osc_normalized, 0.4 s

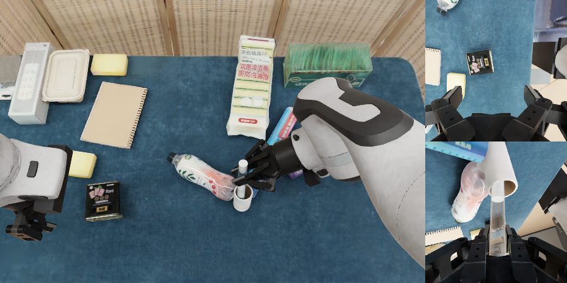R 414 -102 161, -19 77 -61, -96 -2 28, 19. L 326 247 309, -2 0 -100, -100 0 2, 85. Camera 222 -34 865, 37 0 -93, 1 -100 1

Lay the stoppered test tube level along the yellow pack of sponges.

[0.076, 0.015, 0.354, -0.001, 0.004, 0.004, 1.00, 0.000, 0.000, 0.000, 0.000, 0.000, 0.000, -1.00]
